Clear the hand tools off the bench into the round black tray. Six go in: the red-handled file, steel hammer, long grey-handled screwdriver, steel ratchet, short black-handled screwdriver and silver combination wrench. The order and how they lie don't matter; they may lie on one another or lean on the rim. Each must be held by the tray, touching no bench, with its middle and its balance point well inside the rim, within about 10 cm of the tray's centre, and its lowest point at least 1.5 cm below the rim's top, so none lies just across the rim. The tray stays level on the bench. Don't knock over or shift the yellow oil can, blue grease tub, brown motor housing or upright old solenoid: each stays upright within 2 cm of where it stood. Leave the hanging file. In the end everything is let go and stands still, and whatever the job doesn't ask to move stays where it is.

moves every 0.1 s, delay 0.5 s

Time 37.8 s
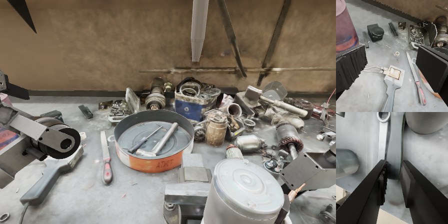C529 R579606317470595508593527525018e666522285 L396544347498562579594476522072e431550319 E500529

R499464501
R499452501
R498453502
R498458502
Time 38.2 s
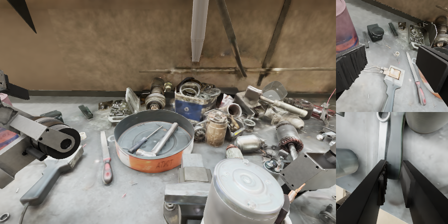C529 R580605316470595508593527525018e666521284 L396544347498562579594476522072e431550319 E500529

R498477501
R498495501
hold
hold
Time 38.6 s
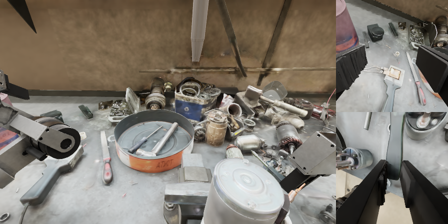C529 R580590316471595507593527525018e666521283 L396544347498562579594476522072e431550319 E500529

R491486505
R483473510
R466475521501506500490
R452481529501512501490
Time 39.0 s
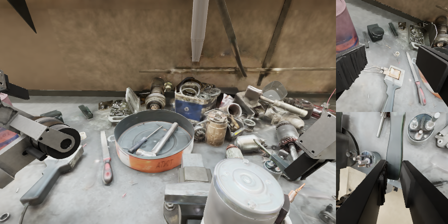C529 R580581317470595508593527525018e665518283 L396544347498562579594476522072e431550319 E500529

R448489531500513501490
R447495532501513502490
R447499532501512501490
R447501532500511501490
R446504532501511501490
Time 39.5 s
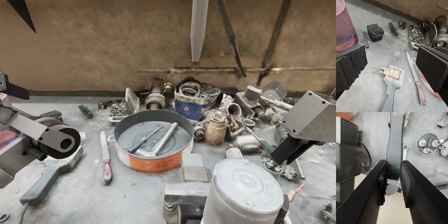C529 R568572324470595511594528518018e655509288 L396544347498562579594476522072e431550319 E500529

R447506532501511501490
R447509531501511501490
R447512532501512501490
R448514532502511501490
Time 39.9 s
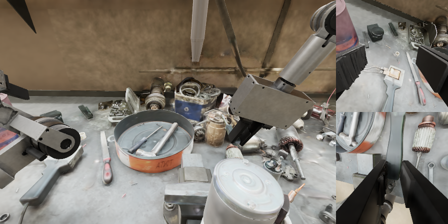C529 R542569339469594517595532497018e629499299 L396544347498562579594476522072e431550319 E500529

R448516531502511500490
R449521530502513501490
R450526529502514502490
R456534526501510500490
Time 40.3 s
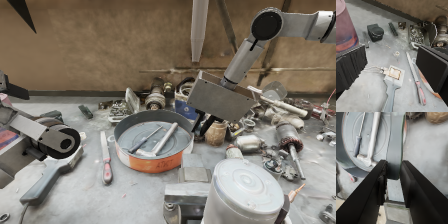C529 R518573353471593524592534480018e604500306 L396544347498562579595476522072e431550319 E500529

R460542523501507500490
R472542515501503500490
R484539507
R493528504
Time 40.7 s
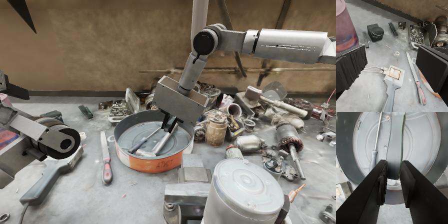C529 R496581366474591531585537462018e578511309 L396544347498562579595476522072e431550319 E500529

R497519502
R499507501501500500514
R499499501501500500513
R499497502
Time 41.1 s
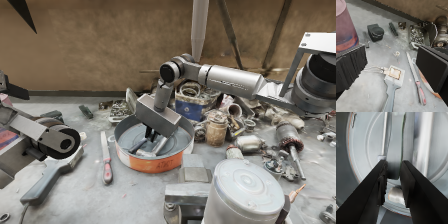C529 R484598373477592533582536456018e560525309 L396544347498562579594476522072e431550319 E500529

R499497502
R499496501
R499496501
R500498501
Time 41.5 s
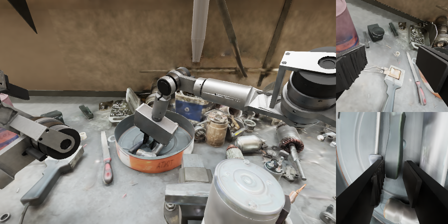C529 R483605373477592533582537457030e558530310 L396544347498562579595476522072e431550319 E500529

hold
hold
hold
hold
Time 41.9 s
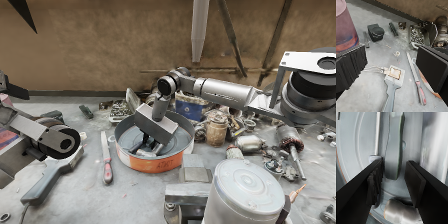C529 R483605373477591533582537456032e558530310 L396544347498562579595476522072e431550319 E500529

hold
R502484499
R504469498
R515458491
R525453483
R537459477499493497500
R545469471498486495500
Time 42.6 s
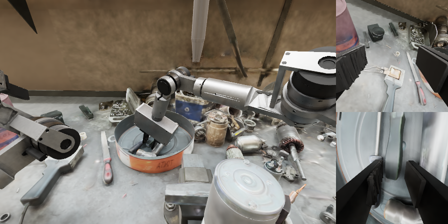C529 R483604373477591533582536457032e559528310 L396544347498562579595476522072e431550319 E500529

R549477470498487495500
R550484469498489495500
R550489468498490496500
R552492467498490496500
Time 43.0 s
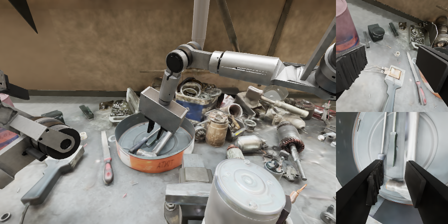C529 R491587367477592532584535459032e570515309 L396544347498562579595476522072e431550319 E500529

R552495467498490496500
R551498467498490496500
R551501467499490496500
R551503467499490496500
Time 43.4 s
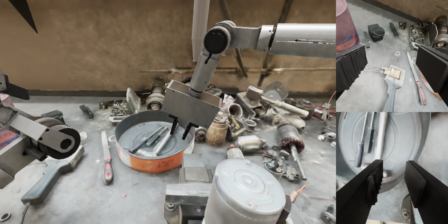C529 R513579354479595525593527475032e592502308 L396544347498562579594476522072e431550319 E500529

R551506467499490495500
R551508467500491496500
R550511467500489495500e547513484
R550514468499487494500e543517485
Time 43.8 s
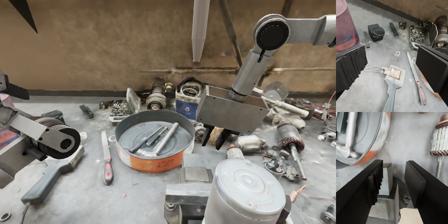C529 R536577339482597519597520490032e615496303 L396544347498562579594476522072e431550319 E500529

R540525475499491497500
R531535482500496499500
R517532491
R504526499
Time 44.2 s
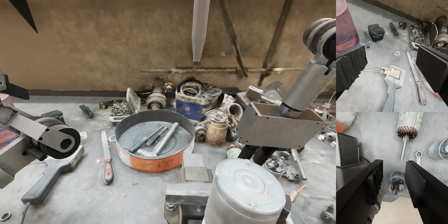C529 R559581324487598516599512506032e635498295 L396544347498562579594476522072e431550319 E500529

R501514500
R501503499
hold
hold
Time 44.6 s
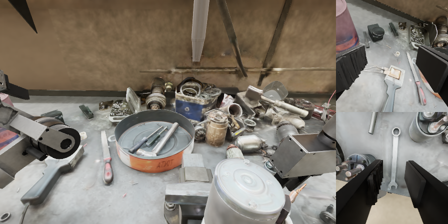C529 R575594315490598514598508518032e649505291 L397544347498562579595476522072e431550319 E500529

R497509501499501500500
R493517501499502499500
R496520501
R498520502
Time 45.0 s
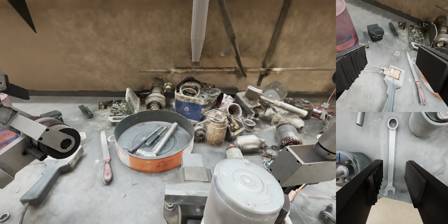C529 R575597315490599514598507518032e649506293 L396544347498562579594476522072e431550319 E500529

R500515502
R500511501
R500506500500500500469
R501501500500500500469e498496498
R500500500500500500490e498496498
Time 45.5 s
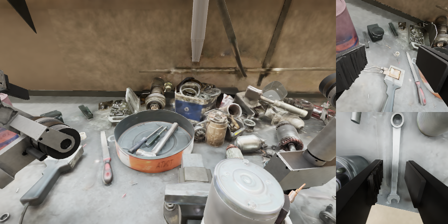C529 R573604316491599514598507516032e645505296 L396544347498562579594476522072e431550319 E500529

R500500500500500500490
R500500500500500500490
R500490500
R499479500
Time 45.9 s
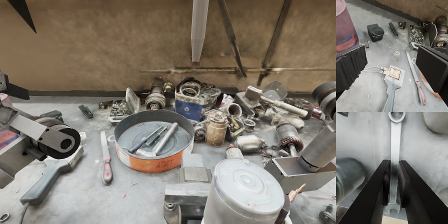C529 R573608317491599514599507516011e643505297 L396544347498562579594476522072e431550319 E500529

R499464501
R499452501
R497453502
R498458501
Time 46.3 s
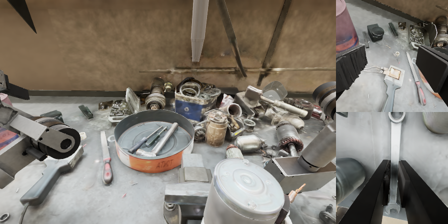C529 R573607316492599513599506515011e644504296 L396544347498562579594476522072e431550319 E500529

R499478501
R498495501
hold
hold
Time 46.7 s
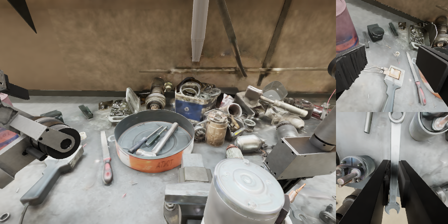C529 R573589316492599513599506515011e646502292 L396544347498562579594476522072e431550319 E500529

R495485505
R490469509
R475469522500504501490
R461473534501509502490
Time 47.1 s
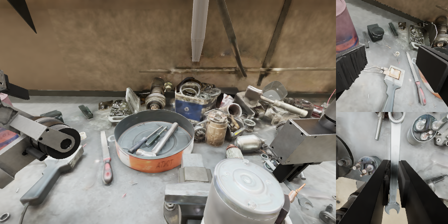C529 R573583317491599514599507515011e646501290 L396544347498562579594476522072e431550319 E500529

R455482538501510501490
R454489539501509501490
R453496539500509501490
R453500539500509500490
R453506540501508500490
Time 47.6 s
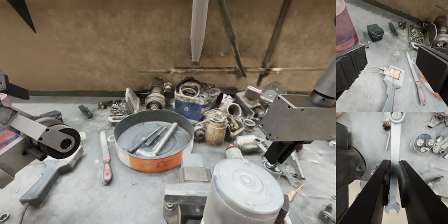C529 R562570326491598515599508509011e635496293 L396544347498562579594476522072e431550319 E500529

R453510540501508501490
R454514538500509501490
R454518537500509501490
R457528535501509501490
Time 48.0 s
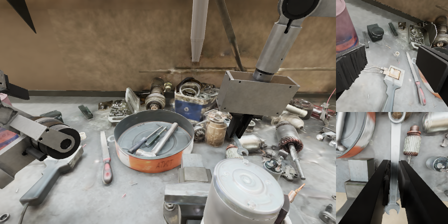C529 R545567341491598517599510496011e615495300 L396544347498562579594476522072e431550319 E500529

R461537532501510500490
R470548523500506500490
R477556516
R489550508
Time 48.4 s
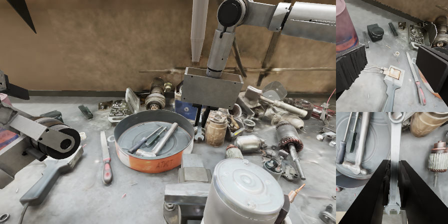C529 R522571361492598519597512480011e586504308 L396544347498562579595476522072e431550319 E500529

R496543502
R499529500
R501519499
R500509500500500500514
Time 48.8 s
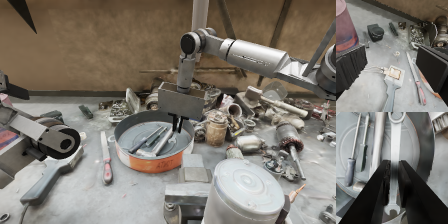C529 R509588371493598521595513471011e568518311 L396544347498562579594476522072e431550319 E500529

R500502500500500500513
hold
hold
hold
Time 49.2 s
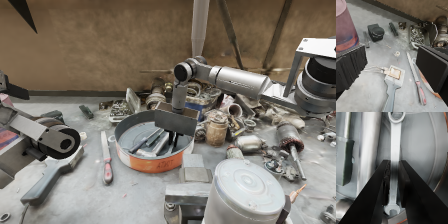C529 R507604372493598520595512472011e566527313 L396544347498562579595476522072e431550319 E500529

hold
hold
hold
hold
